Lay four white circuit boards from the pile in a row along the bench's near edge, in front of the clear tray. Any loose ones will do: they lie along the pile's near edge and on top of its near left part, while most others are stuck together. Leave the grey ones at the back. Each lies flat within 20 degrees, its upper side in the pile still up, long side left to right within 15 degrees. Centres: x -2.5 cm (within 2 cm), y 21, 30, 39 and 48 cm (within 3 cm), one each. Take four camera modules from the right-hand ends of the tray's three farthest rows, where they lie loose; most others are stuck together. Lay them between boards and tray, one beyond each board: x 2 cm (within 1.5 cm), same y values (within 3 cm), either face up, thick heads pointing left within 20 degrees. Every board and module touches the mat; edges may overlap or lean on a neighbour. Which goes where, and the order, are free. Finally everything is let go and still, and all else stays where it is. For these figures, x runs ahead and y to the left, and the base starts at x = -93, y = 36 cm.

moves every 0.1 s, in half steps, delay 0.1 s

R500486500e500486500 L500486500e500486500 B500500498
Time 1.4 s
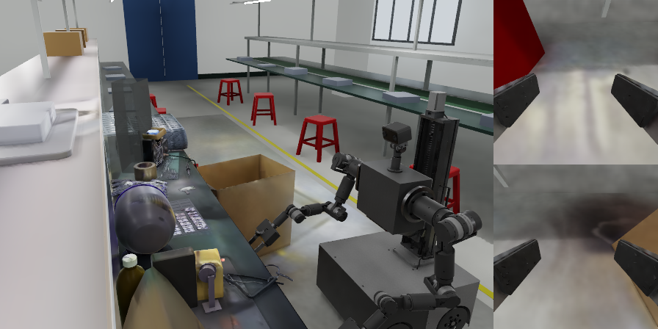C521 R513803724429568482473497596086e629760764 L585813534429566477470501595086e707763567 E500515

R500472508e499472502 L500476506e498472499
R500466508e499464502 L500468506e498464499
R498466506e499464502 L499466504e498464499
R498466506e499464502 L499466502e498464499
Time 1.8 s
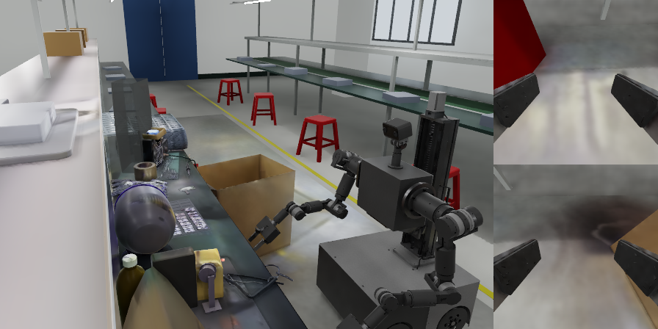C521 R513797724429568482473498596086e629755764 L585807534429566477470501595086e707758567 E500515

R501466504e499464502 L499466502e500464500
R501466504e499466502 L499468504e499466497
R498466506e499466502 L499468504e501466498
R498466506e499464502 L501466504e500464500
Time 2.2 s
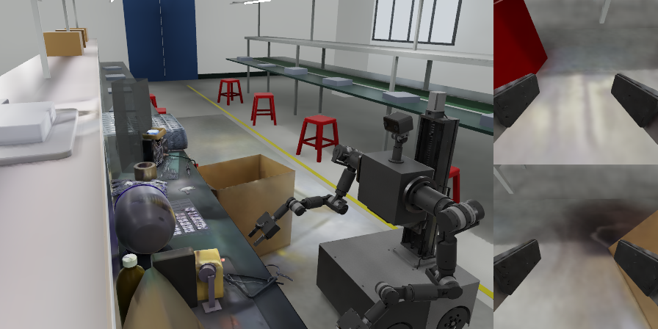C521 R513791724429568482473498596086e629749764 L585801534429566477470501595086e707752567 E500515

R499464504e499464502 L501466504e500464500
R501464504e499464502 L499466502e498464499
R500466506e501466503 L499468502e498466499
R498466506e500466500 L499468504e500466500
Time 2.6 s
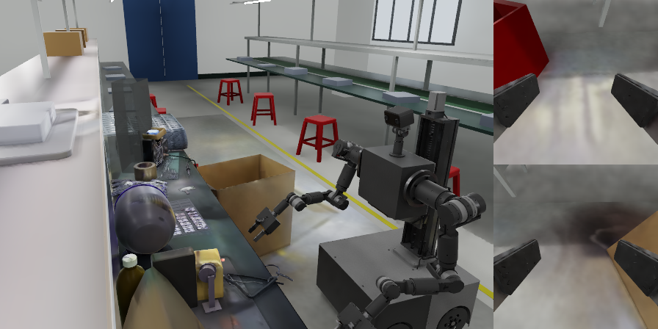C521 R513783724429568482473498596086e629741764 L585794534429566477470501595086e707744567 E500515

R499466504e500464500 L499466504e500464500
R501466504e499464502 L499466504e500464500
R498466506e499464502 L501468504e500464500
R498466506e499464502 L501468504e500464500
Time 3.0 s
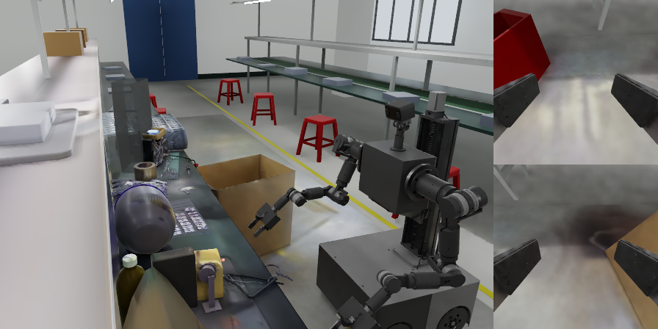C521 R513776724429568482473498596086e629734764 L585786534429566477470501595086e707737567 E500515

R500464506e499464502 L499466502e500466500
R501464504e499466502 L499466502e498466499
R499466504e499464502 L499468504e501466498
R498466506e499464502 L499466504e501464498
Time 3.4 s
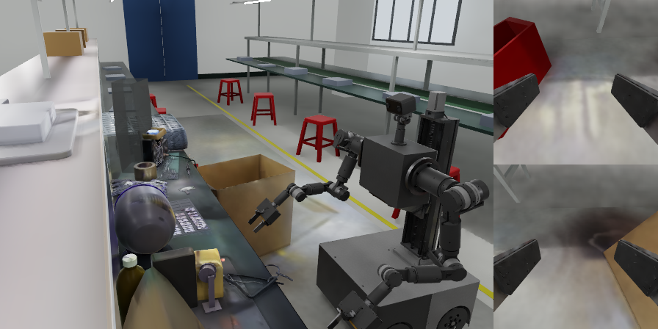C521 R513768724429568482473498596086e629727764 L585779534429566477470501596086e707730567 E500515

R498466506e500464500 L501466504e500464500
R499466504e500464500 L501468504e500464500
R501466504e499464502 L499466502e498466499
R501464504e499466502 L499466502e498466499
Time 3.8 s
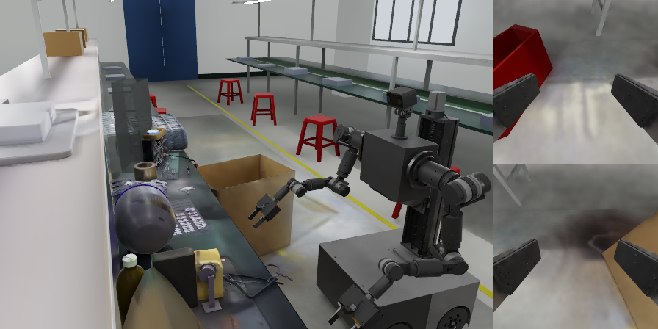C521 R513762724429568482473498596086e629720764 L585772534429566477470501595086e707723567 E500515

R498464506e499464502 L499468504e500466500
R498466506e499464502 L499466504e500464500
R498466506e499464502 L499466504e500464500
R498466506e499464502 L499466504e500464500
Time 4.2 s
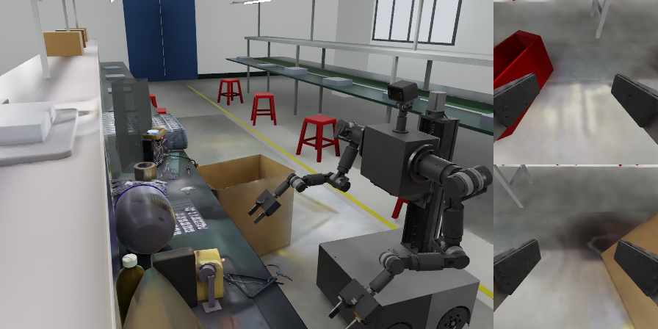C521 R513755724429568482473498596086e629713764 L585765534429566477470501595086e707716567 E500515

R501466504e499466502 L501468503e501464498
R501466504e501466503 L501468503e501466498
R498466506e499464502 L499468504e500466500
R498464506e500464500 L499466504e498464499
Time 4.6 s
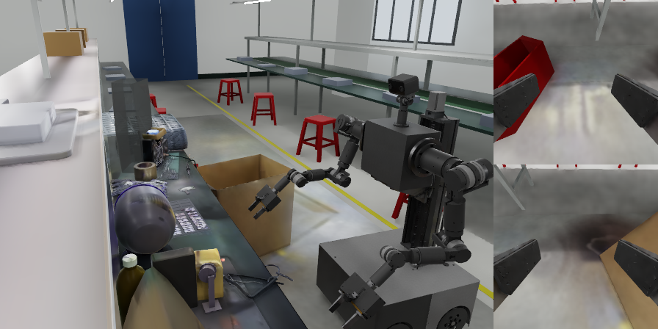C521 R513748724429568482473498596086e629706764 L585758534429566477470501595086e707709567 E500515

R501464504e500464500 L499466504e500464500
R501466504e499464502 L499466504e500466500
R498466506e499466502 L501466503e500466500
R499466504e499464502 L501468503e500466500
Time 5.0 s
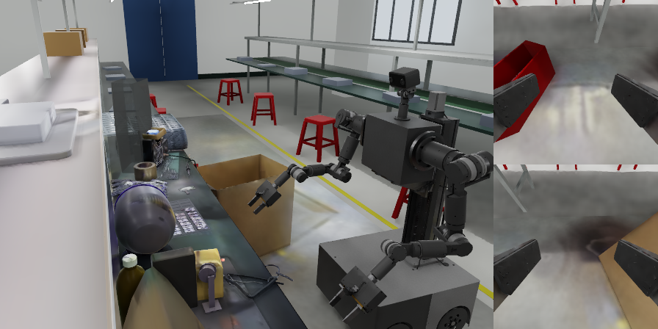C521 R513742724429568482473498596086e629699764 L585752534428566477470501595086e707702567 E500515

R499466504e499464502 L499468504e500464500
R500466506e499464502 L499466504e498464499
R500466506e499464502 L499466504e500464500
R499466504e500464500 L499468504e501466498
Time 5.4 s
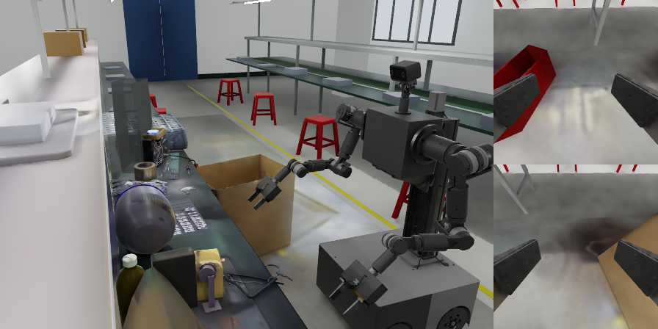C521 R513734724429568482473498596086e629692764 L585744534428566477470501595086e707695567 E500515

R499466504e500466500 L499466502e501466498
R498464506e499466502 L501466503e500466500
R500464506e499464502 L501468504e500464500
R501466504e501464503 L499468504e498464499
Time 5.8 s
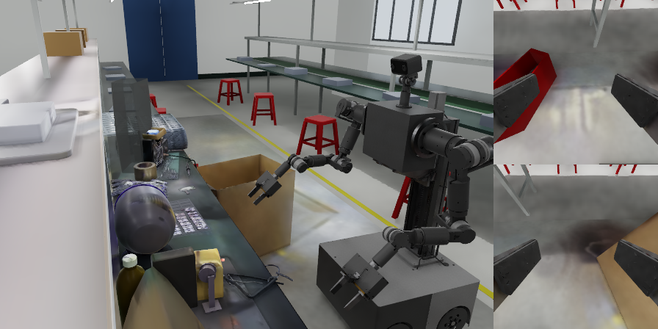C521 R513727724429568482473498596086e629685764 L585737534428566477470501595086e707688567 E500515

R499466504e499464502 L499466504e498464499
R498466506e499464502 L499466502e500464500
R500466506e499466502 L499468502e500466500
R501466504e499466502 L501468504e500466500
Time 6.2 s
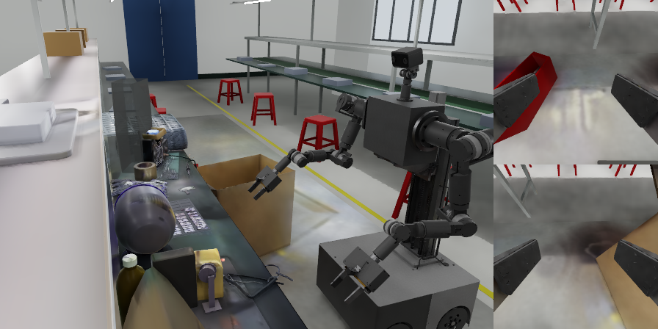C521 R513720724429568482473498596086e629678764 L585730534428566477470501595086e707681567 E500515

R499466504e500464500 L501466504e500464500
R498464506e500464500 L499466502e499464497
R499466504e499464502 L499468504e499464497
R499466504e499464502 L499468504e500466500
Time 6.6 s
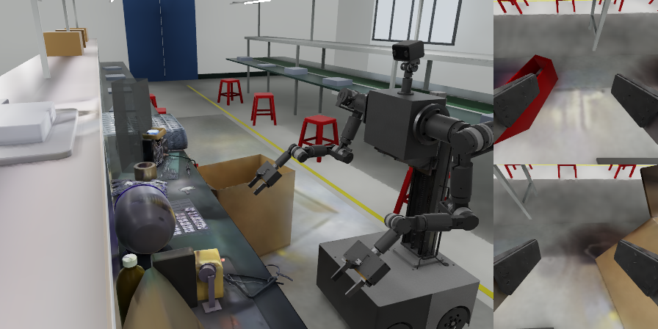C521 R513713724429568482473498596086e629671764 L585723534428566477470501595086e707674567 E500515

R500464506e499466502 L499466502e500466500
R500466506e501466503 L499466504e500466500
R499466504e499464502 L501466504e500464500
R499466504e499464502 L501466503e500464500
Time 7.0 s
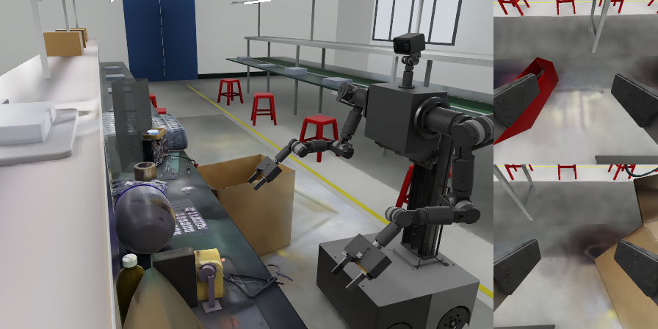C521 R513706724429568482473498596086e629665764 L585717534428566477470501595086e707668567 E500515

R500478506e501476503 L499480504e500476500
R500490506e499490502 L499494504e498490499
R498498506e500496500 Le500496500
R498500506e500496500 Le500496500
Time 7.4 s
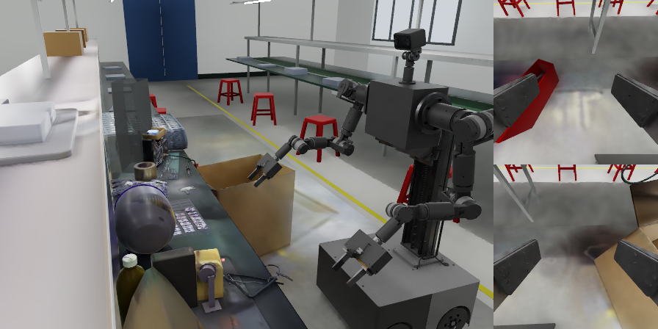C521 R513703724429568482473498596086e629661764 L585713534428566477470501595086e707664567 E500515

R499500504e499496502 Le500496500
R498500506e499496502 Le500496500
R500500506
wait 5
R504490508497510497462
R510482516494518492462
R519470527490532486486e489496496
R527458536484546483500e481494486
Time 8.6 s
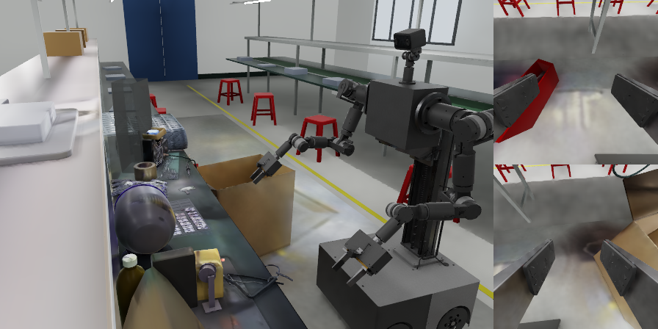C521 R515701727431571487484502599051e629661761 L585713534428566477470501595086e707664567 E500515

R532448546481554479500
R536442551479564474500
R536438551477566474500
R537436549476564476500
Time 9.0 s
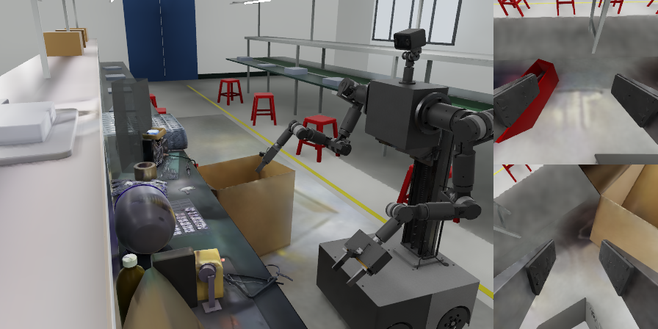C521 R523688740446584506537517591050e620658753 L585713534428566477470501595086e706664567 E500515

R537436549477564474500
R536436551477564474500
R536436551479564474500e419446490
R537436549479566474500e420440500
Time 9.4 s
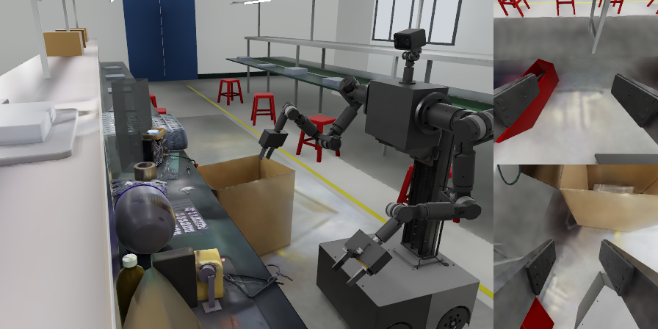C521 R531676750466593512575519563050e606650746 L585713534428566477470501595086e706664567 E500515

R536436551477566474500
R536436551476564476500
R531444543479554479500
R525452535484546483500
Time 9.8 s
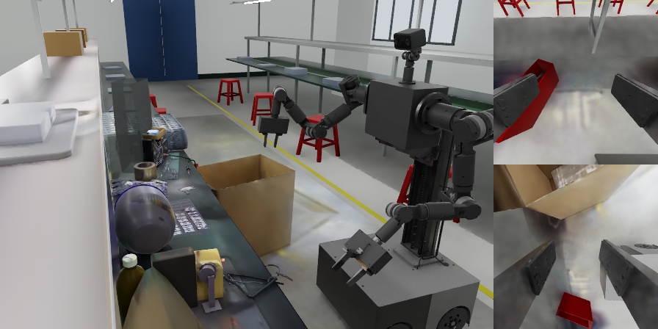C521 R540662762492600505599507512050e590636746 L585713534428566477470501595086e706664567 E500515

R513474519492526491500e477470505 Le500498500
R501492504e494490492 Le500498500
R505492506497506497500
R505492506497508497500e493488496 Le500500500
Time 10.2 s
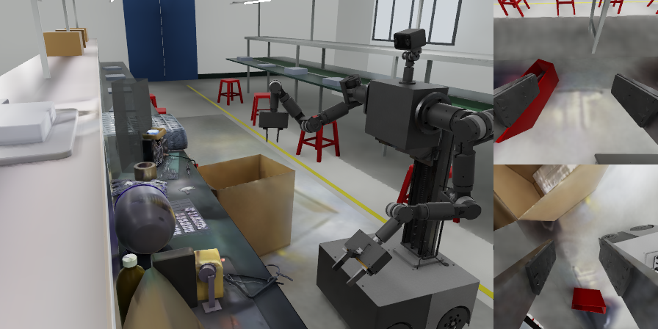C521 R542658765498600501600502499050e586631747 L585713534428566477470501595086e706664567 E500515

R501496503e497492489 Le500500500
R505492504497508497500
R505492506497508497500
R499496502
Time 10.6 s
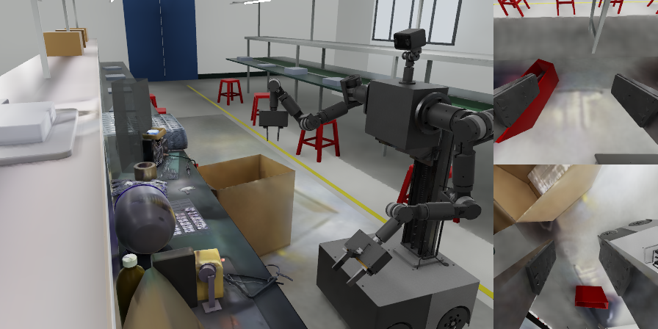C521 R542657766499600500600501493050e585629746 L585713534428566477470501595086e706664567 E500515

hold
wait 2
B504497504
B508494509
B512491513
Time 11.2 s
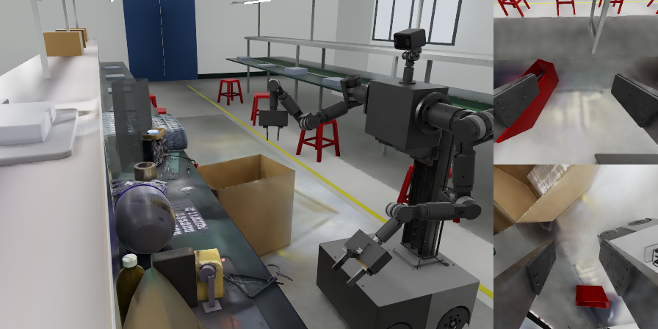C521 R542657766499600500600501494050e583629746 L585713534428566477470501595086e706664567 E500515

B515489514
B516489516
B516489517
B516489517
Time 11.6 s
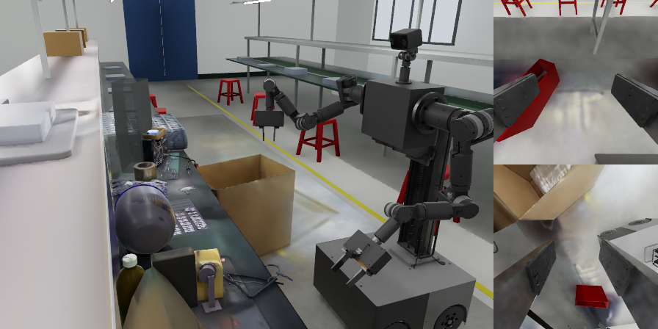C521 R536657763499600500600501496050e578629745 L584713532429566475468501595086e705664569 E500515

B516489517
B516489517
B516489517
B516489517
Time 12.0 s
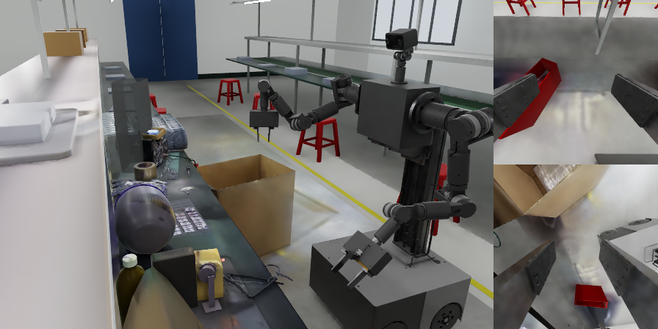C521 R528657760499600500600501499050e571629743 L584713530430566473465501594086e704664570 E500515

B516489517
B516489517
B516489516
B516489516
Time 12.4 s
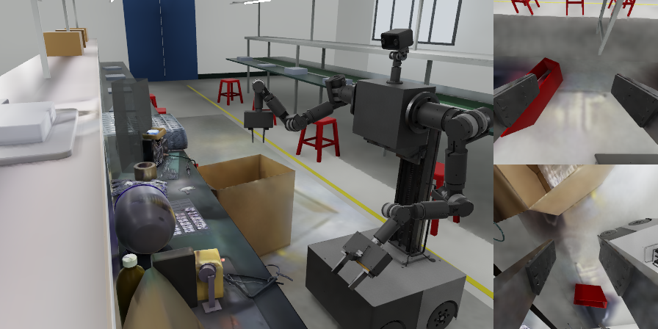C521 R521657756499600500600501503050e564629740 L584713528431566471462501592086e702664572 E500515

B516488516
B516488517
B516488517
B516489517
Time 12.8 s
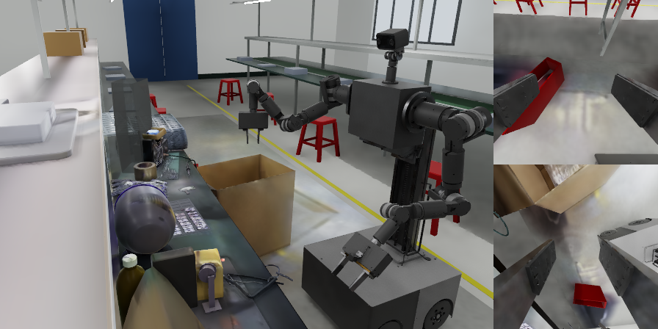C521 R514657752499600500600501506050e558629738 L584713527432566469459501591086e701664574 E500515

B516489517
B516489517
B516489517
B516489517
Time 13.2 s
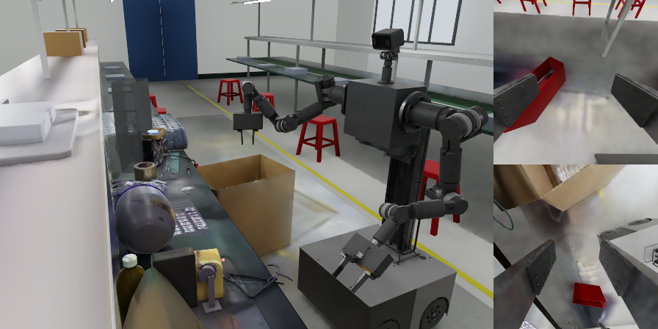C521 R506657747499600500600501509050e550629734 L584713524433566466456501590086e699664576 E500515

B516489517
B515489517
B515489517
B515488517
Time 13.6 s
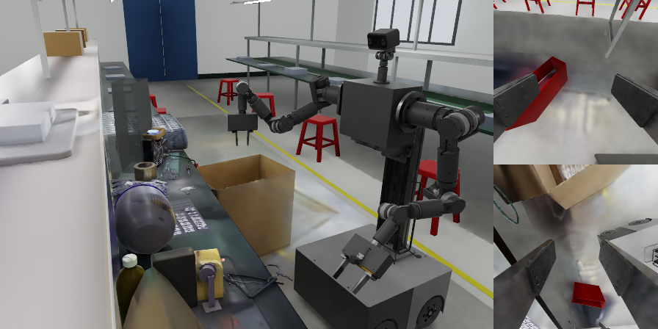C521 R499657742500600500599501512050e544629731 L585713522434566464453501588086e698664578 E500515

B516488516
B516488516
B516489516
B516489517
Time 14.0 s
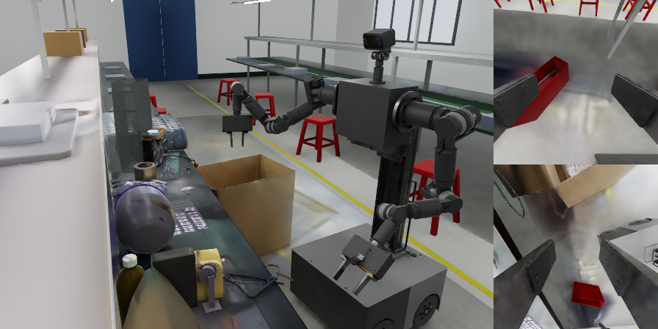C521 R492657737500600500599501516050e537629728 L585713520435566462450501587086e696664579 E500515

B516489517
B516489517
B516488517
B516488517
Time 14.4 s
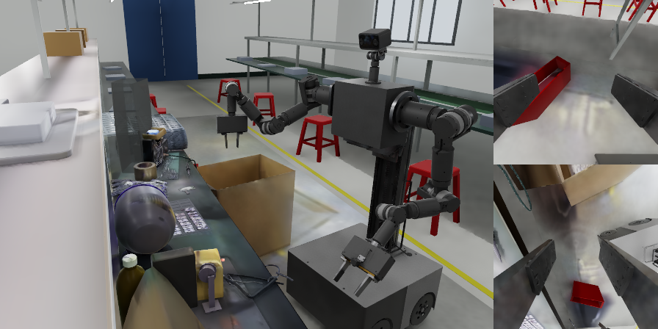C521 R485657732500600500598501519050e530629724 L585713518437566460447501585086e694664581 E500515

B516488517
B516489517
B516489517
B515489517
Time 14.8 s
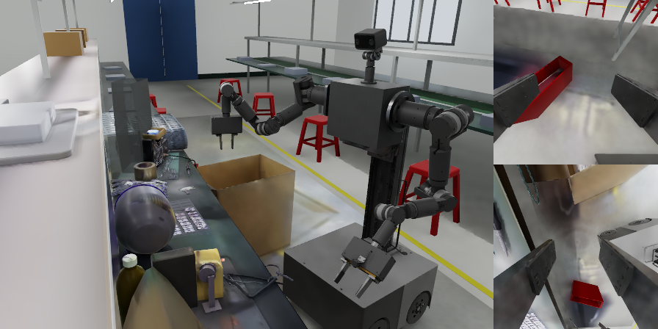C521 R479657727500600499598501522050e525629721 L585713517438566458445501583086e693664582 E500515

B515489517
B515488517
B516488517
B516488516
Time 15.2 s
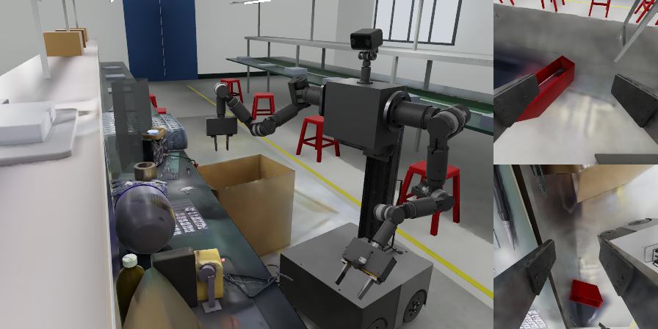C521 R472657721500600499597501525050e518629716 L586713514439566456442501581086e691664584 E500515

B516488517
B516489517
B516489517
B516489517
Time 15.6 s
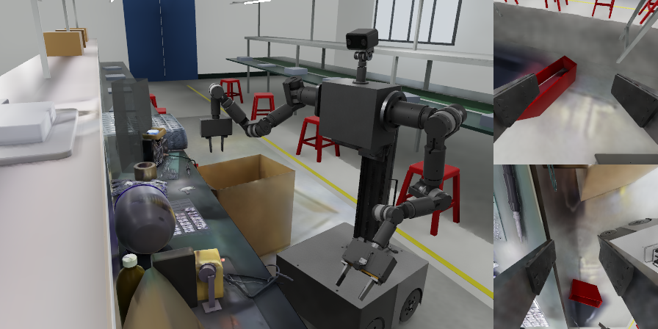C521 R467657716500600499596501528050e513629713 L586713513441566454439501580086e689664585 E500515

B515488517
B515488517
B515488516
B516489516
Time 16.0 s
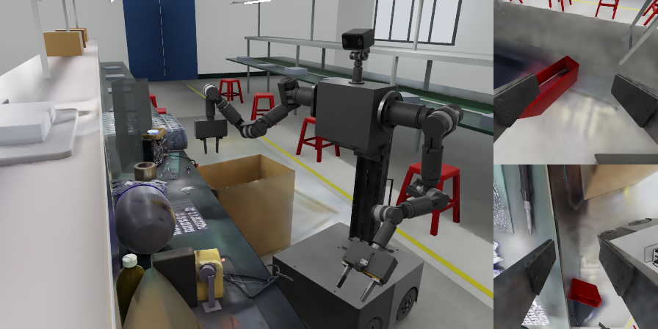C521 R460657710500600499595501532050e506629708 L587713511442566452437501577086e687664587 E500515

B516489517
B516489517
B516488517
B515488517
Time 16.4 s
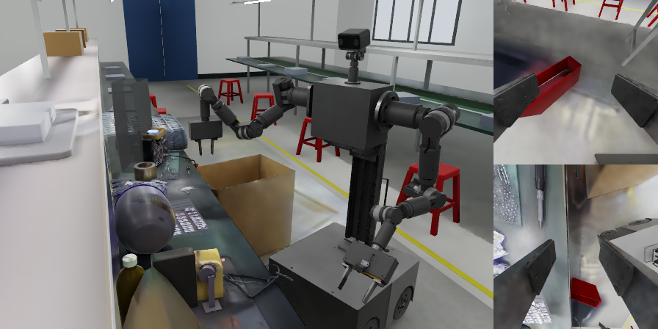C521 R454657704500600499594501535050e500629703 L587713509444566450434501575086e685664588 E500515

B515488517
B515488517
B516489517
B516489517
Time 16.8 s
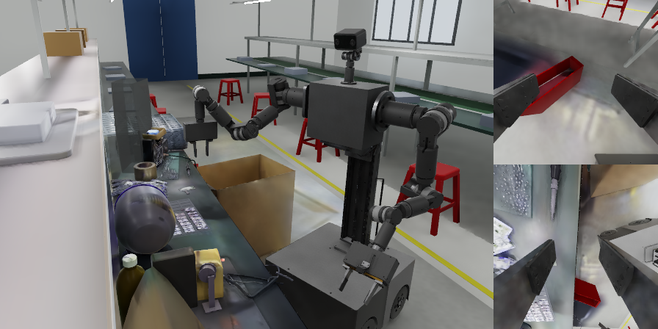C521 R449657697500600499593501538050e495629698 L588713507446566448432501573086e683664589 E500515

B516489517
B516488517
B515488516
B515488517
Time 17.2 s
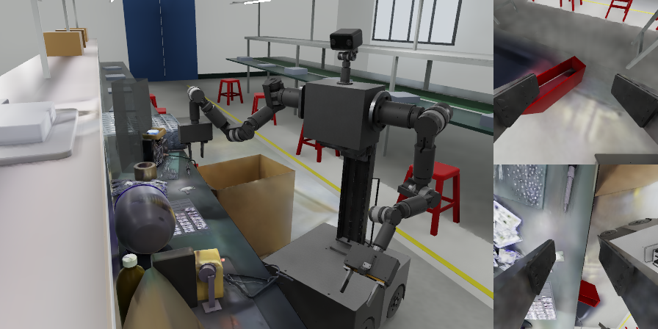C521 R444657692500600499592501540050e490629694 L589713505447566447430501571086e681664590 E500515

B515488517
B516488517
B516488517
B516488517
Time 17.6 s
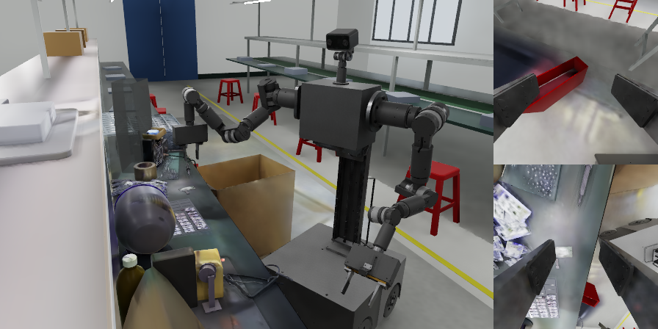C521 R438657684500600499590501543050e484629688 L590713503449566445427501569086e679664592 E500515

B516488516
B515489516
B515489517
B515489517
